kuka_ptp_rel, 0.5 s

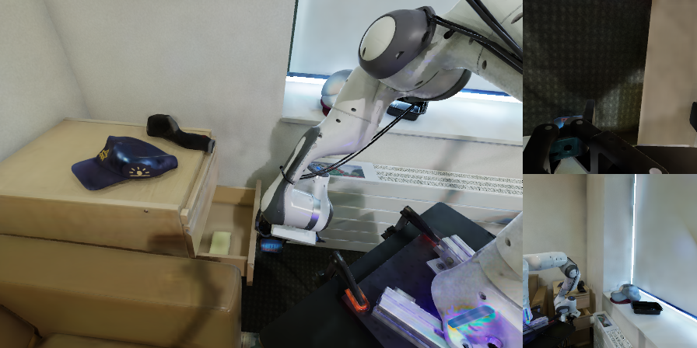R joints -22 84 20 -110 13 198 1, 465 52 -272, 16 23 -96, 57 77 28, 89. Camera 66 411 477, 62 -45 -64, -55 -83 7

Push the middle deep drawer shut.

PTP_REL {A1 5.69, A2 4.81, A3 3.73, A4 11.29, A5 0.24, A6 -3.14, A7 2.20}
GRIP(89.4)
